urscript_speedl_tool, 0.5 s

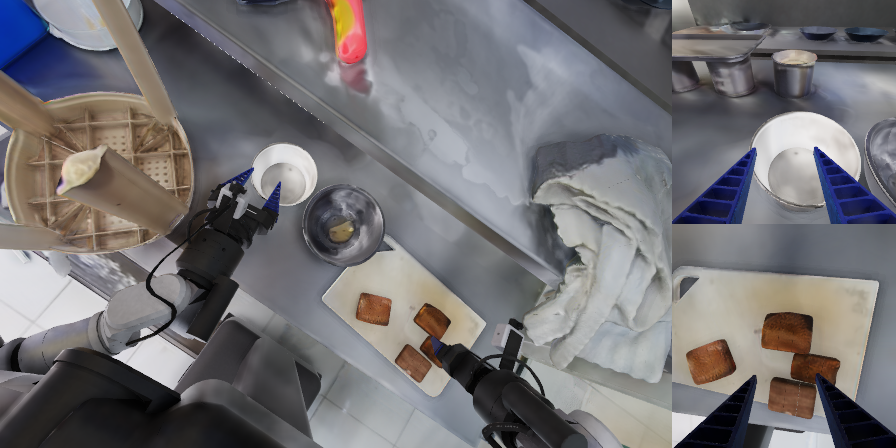R 348 650 -132, 2 94 34, 84 17 -52, 61. L -27 639 200, 43 26 87, 90 0 -44, 58. Camera 760, 18 97 17, 98 -18 0

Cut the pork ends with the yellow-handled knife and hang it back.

speedl(in_tool([0.031, 0.051, -0.042, 0.15, 0.11, -0.01]), a=5) # right
rq_move(105) # right
speedl(in_tool([0.000, 0.000, 0.000, 0.00, 0.00, 0.00]), a=5) # left
rq_move(110) # left
